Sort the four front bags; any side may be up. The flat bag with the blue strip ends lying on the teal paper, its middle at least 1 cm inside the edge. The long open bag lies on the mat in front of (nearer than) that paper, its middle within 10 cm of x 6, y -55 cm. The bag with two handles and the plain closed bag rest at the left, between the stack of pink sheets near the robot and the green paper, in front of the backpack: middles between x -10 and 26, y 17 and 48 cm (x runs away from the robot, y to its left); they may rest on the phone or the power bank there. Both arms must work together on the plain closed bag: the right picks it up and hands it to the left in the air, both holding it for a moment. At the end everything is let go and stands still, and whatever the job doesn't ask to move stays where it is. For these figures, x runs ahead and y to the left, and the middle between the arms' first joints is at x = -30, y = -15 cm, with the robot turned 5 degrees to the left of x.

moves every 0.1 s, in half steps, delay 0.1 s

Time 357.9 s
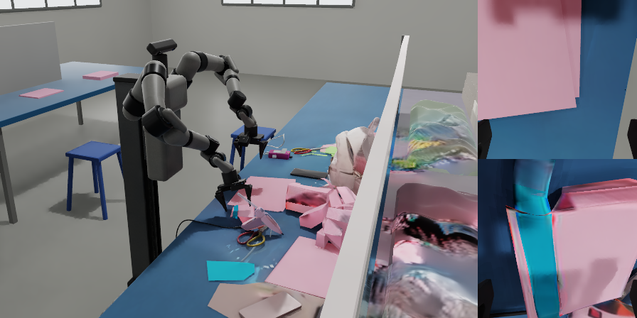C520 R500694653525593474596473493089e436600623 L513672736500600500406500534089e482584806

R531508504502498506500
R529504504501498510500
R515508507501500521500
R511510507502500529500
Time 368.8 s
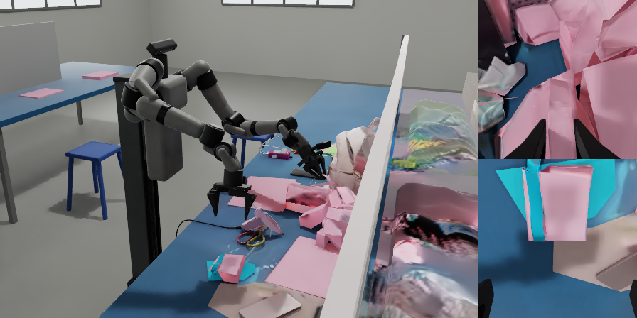C520 R495660571494597476597500475089e421578619 L582669676551569449431499428018e494637752

L484450544
L482468538
L487492524
L497500510
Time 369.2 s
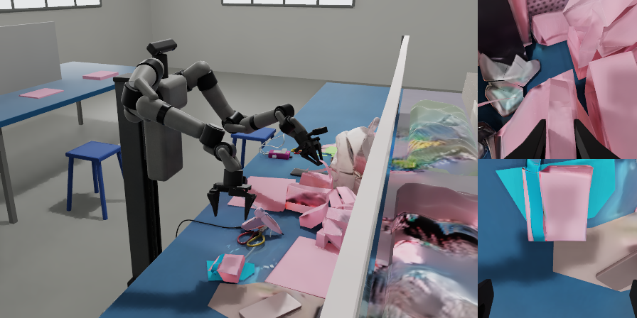C520 R495660571494597476597500475089e421578619 L579659683552569449431499428018e494637757

L499504504
L499504503
L499504503
L499504503
L499504503
L499504503
L499502503
hold
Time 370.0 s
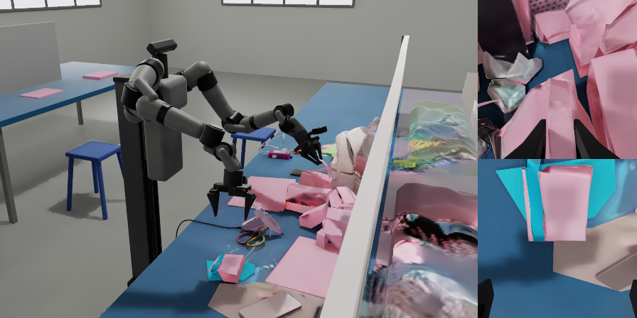C520 R495660571494597476597500475089e421578619 L579659683552569450431499428018e494638758

hold
hold
R521498535497488499495 L485498529501498497500
R539496569496478499495 L470498558
R565490604493466498492 L455504595500494500500
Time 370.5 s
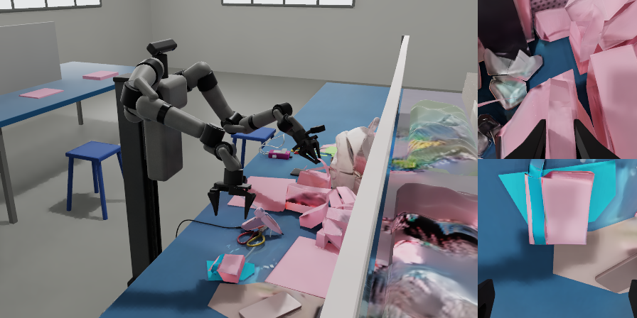C520 R496661575494597476598501478086e421577619 L577658686553568450431500428018e492640761

R576484613492462496494 L446508617503492501500
R582484622492460496500 L453508625503492501500
R579486621493460498500 L466510627503492501500
R574490624492460501500 L487510630500492500500
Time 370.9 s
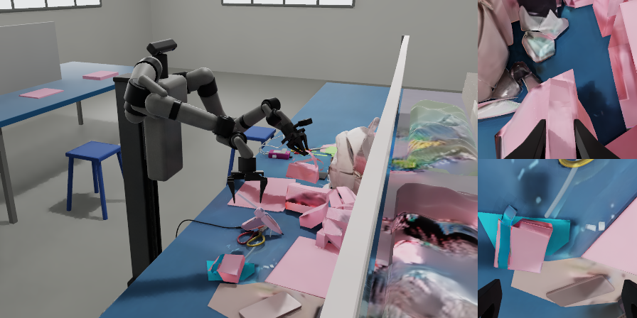C520 R510659597501596471600500504078e425576621 L569657709556568453436501424018e482647776

R575488626491460499500 L498510626501494502500
R575490628493460498500 L515512626501494502500
R577488626493460498500 L526506620500496500500
R577492626491458499500 L536506619500496500500
